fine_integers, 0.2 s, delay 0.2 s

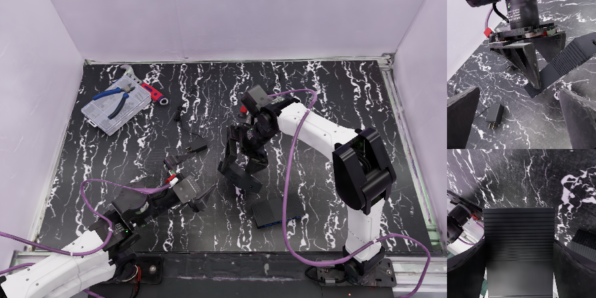R 253 9 106, -16 54 -83, -2 -84 -55, 65. L 199 90 202, 62 -79 -1, -72 -56 -42, 86. Camera -171 13 959, 50 3 -87, 1 -100 -3
25257,910,10565,-25550,-378,2088,6517,19866,9036,20237,15920,-12612,19485,8620

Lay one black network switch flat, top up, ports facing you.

25815,2037,12937,-23514,3200,5846,2409,19860,9038,20227,15925,-12606,19458,8620
